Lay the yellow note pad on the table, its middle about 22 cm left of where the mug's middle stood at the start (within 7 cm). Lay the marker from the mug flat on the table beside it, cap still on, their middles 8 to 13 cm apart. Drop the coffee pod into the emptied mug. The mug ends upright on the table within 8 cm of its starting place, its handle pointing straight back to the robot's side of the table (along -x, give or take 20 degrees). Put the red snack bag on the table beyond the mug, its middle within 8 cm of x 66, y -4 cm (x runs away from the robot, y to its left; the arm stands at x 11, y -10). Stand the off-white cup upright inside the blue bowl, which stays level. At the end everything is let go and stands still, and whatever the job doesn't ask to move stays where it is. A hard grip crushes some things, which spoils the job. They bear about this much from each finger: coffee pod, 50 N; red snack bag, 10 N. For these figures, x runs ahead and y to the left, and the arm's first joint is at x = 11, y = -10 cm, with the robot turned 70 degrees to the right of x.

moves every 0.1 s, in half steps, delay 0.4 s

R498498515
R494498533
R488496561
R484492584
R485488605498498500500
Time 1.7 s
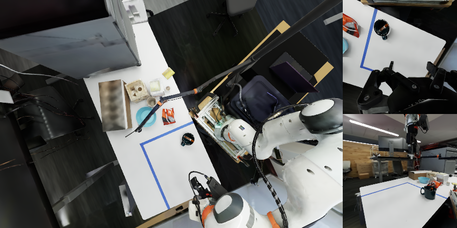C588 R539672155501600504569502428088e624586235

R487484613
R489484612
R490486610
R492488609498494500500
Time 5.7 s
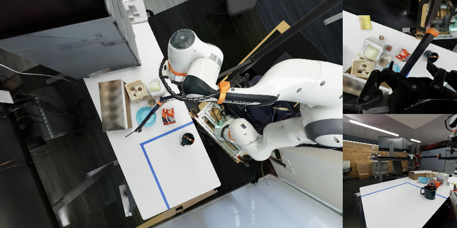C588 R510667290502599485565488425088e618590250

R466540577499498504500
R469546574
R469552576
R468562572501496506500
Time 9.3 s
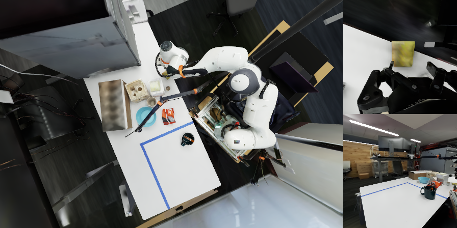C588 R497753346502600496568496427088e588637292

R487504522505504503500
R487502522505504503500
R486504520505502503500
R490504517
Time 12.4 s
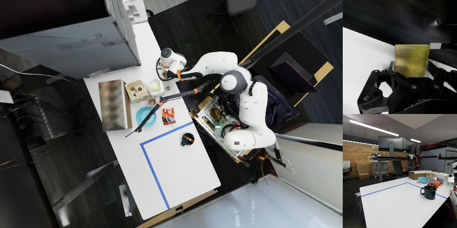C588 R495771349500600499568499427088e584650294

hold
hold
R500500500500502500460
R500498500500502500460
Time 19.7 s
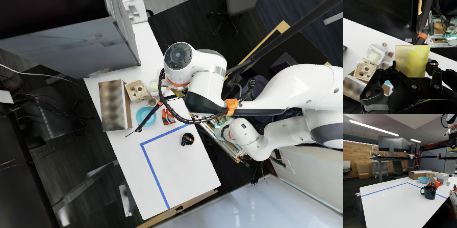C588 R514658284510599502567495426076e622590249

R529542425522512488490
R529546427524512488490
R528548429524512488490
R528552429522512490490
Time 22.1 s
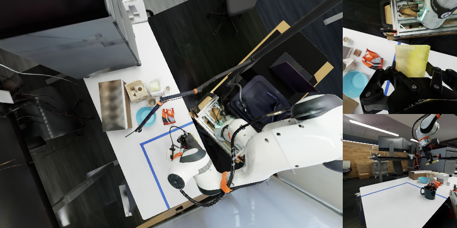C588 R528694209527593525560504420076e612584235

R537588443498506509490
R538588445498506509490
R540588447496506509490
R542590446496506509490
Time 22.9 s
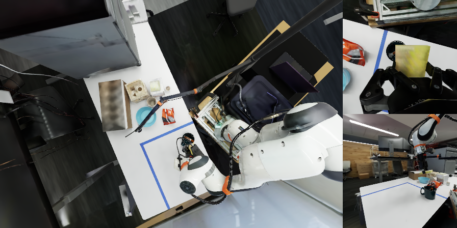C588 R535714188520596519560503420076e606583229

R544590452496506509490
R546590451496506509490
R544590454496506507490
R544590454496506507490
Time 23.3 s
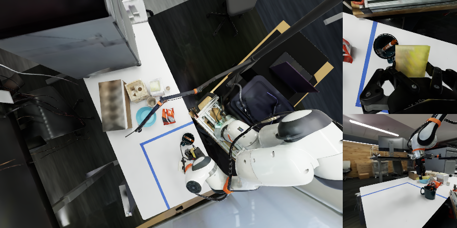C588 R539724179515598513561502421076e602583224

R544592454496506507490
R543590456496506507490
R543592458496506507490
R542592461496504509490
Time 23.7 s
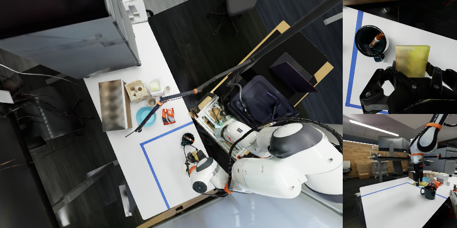C588 R543735169510599509561501421076e596583215

R538592464496500509490
R534592471498500509490
R526588479498500507490
R513572493
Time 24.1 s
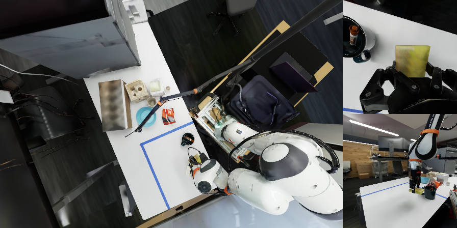C588 R548745159506600503559499420076e590585201

R505566505
R500558510
R500552510
R503540512
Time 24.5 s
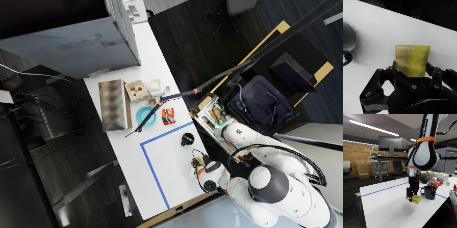C588 R554756151501600499560499420076e586591187

R503538514
R504534516500500502490
R504532517
R505532519
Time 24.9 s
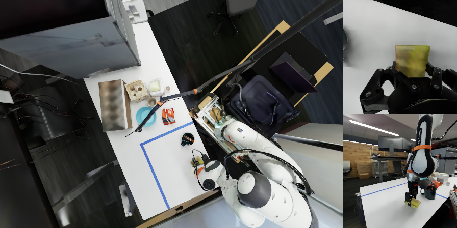C588 R554762150501600499559499420076e580596180

R505526519
R505526519
R505528519
R507524519
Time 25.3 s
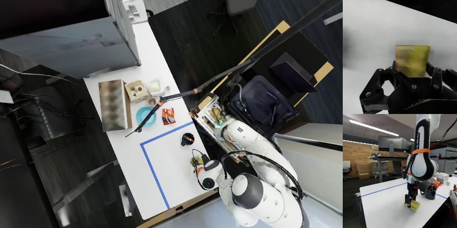C588 R554766149500600499560499420076e577599177

R507520519
R507516519
R507512519502500500514
R505510519502500500512
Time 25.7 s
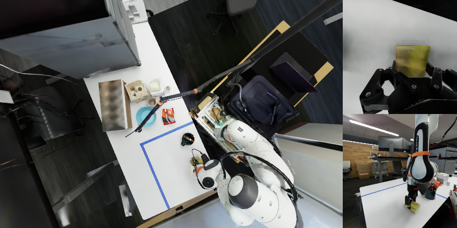C588 R554768149500600499559499420076e575601175

R504508517502500500512
R506504515502500500506
R505502511
R506498507
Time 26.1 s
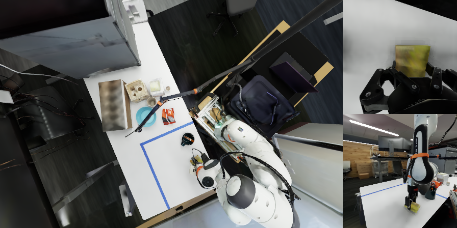C588 R554769150500600499559500420079e573602175

R503498503
R502496501
hold
hold
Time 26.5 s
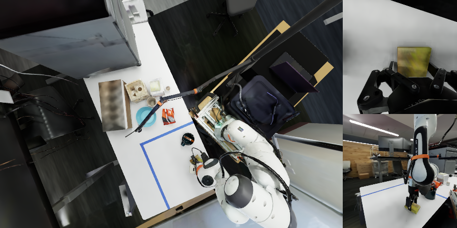C588 R554771151500600500559500420088e572603174

hold
hold
hold
hold
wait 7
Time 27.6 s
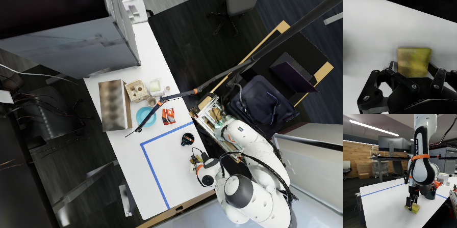C588 R554771152500600500559500420088e572603174

hold
hold
R498488500
R498474500
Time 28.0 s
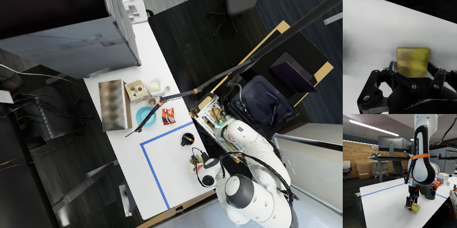C588 R555770151500600500560500420088e573602175

R499448504
R500426506500502498500
R490424527500514494500
R483428548500526490500
R474442568500536485500
R468454578502542483500
R465462583502544483460
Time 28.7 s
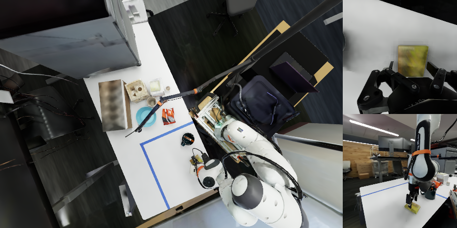C588 R554765152499600500559500419088e577598178

R463464583502546483460
R467466581500546484460
R468466578500548482460
R470466578499548480468
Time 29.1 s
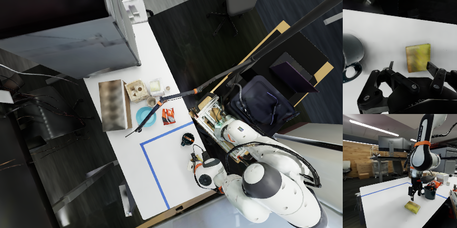C588 R550756160506600500545498411087e582591190

R469464576499550480478
R466464577499550480488
R461464576499550480500
R460464578500548477500
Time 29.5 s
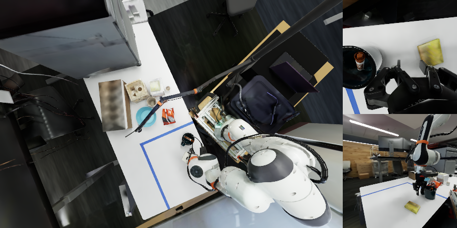C588 R545752173514599498524495403051e583588199

R456466581504548476500
R456468581506544476500
R460474578507540478500
R466480570508534482500
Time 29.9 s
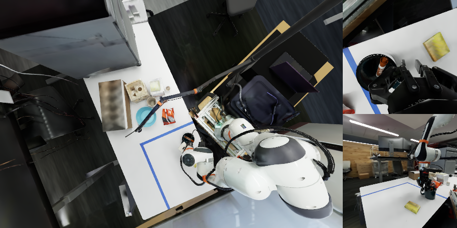C588 R542747184523597491500491400033e585586207

R470484561510528483500
R474488554511522485500
R477490549511518485500
R479494549511516487500
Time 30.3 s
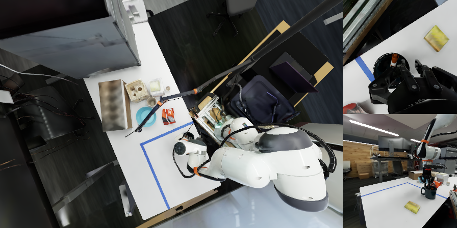C588 R537743193531594484478491403033e585585212

R479498549512514489500
R483502546512510489500
R483502546512510489500
R483502546514510488500
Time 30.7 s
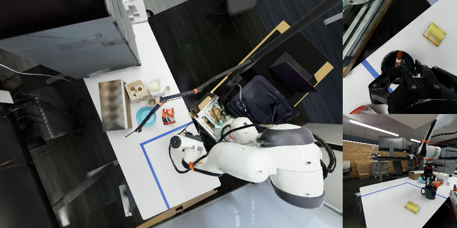C588 R535740197534592480467492406033e585585214

R483504548514512488500
R484504543514508488500
R485506539512506491500
R486508536513504493500
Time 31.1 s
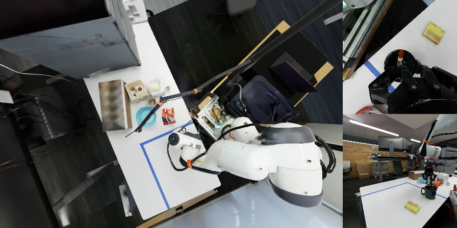C588 R534739199536591478463492408033e584585215

R488510534513504493500
R490510533513504493500
R488508534513502493500
R489508530509502496500
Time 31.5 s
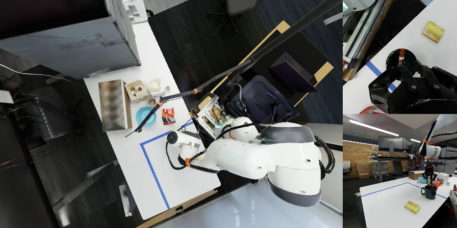C588 R534738201537590477460494409033e584585215

R493506520507502496500
R497504511
hold
hold
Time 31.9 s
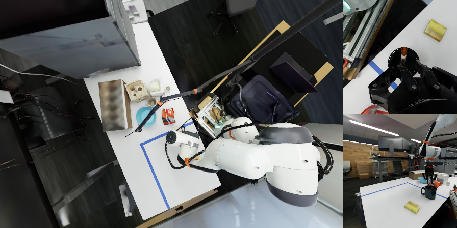C588 R533738203538590480459497409033e582586214

R501498498
R501498496
R501498496
R501498496
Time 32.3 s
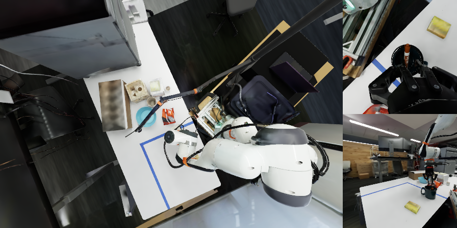C588 R532739206540590482458500409033e580586214

R501498496
R501498496
R501498496
R501498496
R501498496
R501498496
R501498498
R501498498
hold
hold
hold
R504500499
R504500499
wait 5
R506510499500498500500
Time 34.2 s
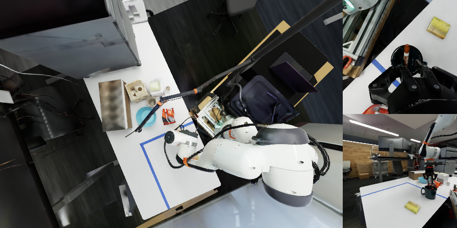C588 R532739205540590482458500409033e581586214

R512520497500494500500
R519536495500492500500
R523550492499492502500
R521560493499492502500
R519566495
R514564497
R508558498
R504550501
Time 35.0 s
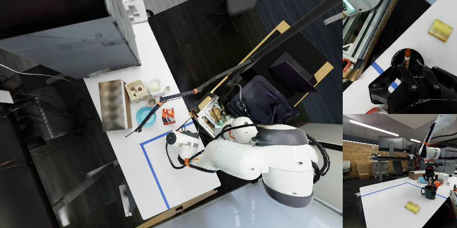C588 R536742204541590483460500408033e580587213

R500542502
R497534503499498502493
R495526503499498504493
R492522502499498504494
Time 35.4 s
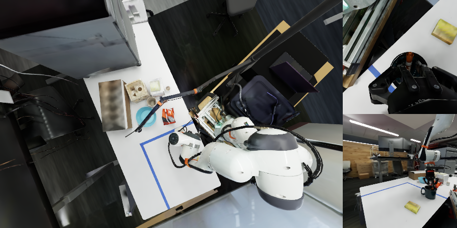C588 R539748202541590483461500408033e576588210

R492518502
R492518502
R495518503
R497516503
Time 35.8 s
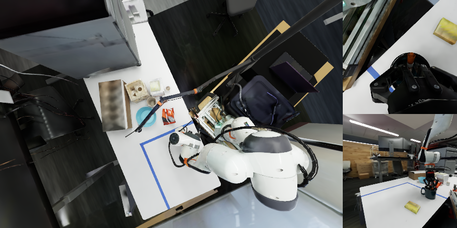C588 R540750202541590483461501408026e573589209

R499512504
R499508502
R496502501
R496498499500500500475
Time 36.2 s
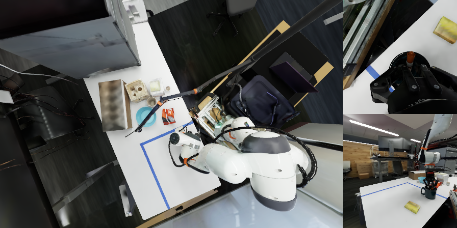C588 R540751202540590483462500408026e573590208

R495496497500500500475
R495496497500500500477
R495496497500500500483
R496496499500500500483
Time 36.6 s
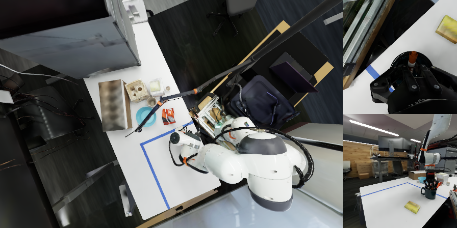C588 R540753203540590484462500407025e571591208

R496498499500500498483
R498498499
hold
hold
hold
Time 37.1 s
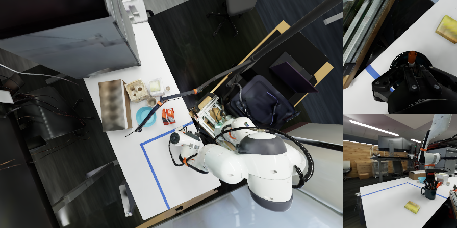C588 R540753203540590484463500407017e571591207

R506484499
R508468500
R512444499
R516422500
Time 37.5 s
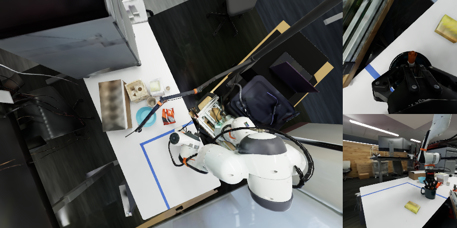C588 R539753203540590483463499407017e571591208

R520406497
R526398496
R532404496
R534410496
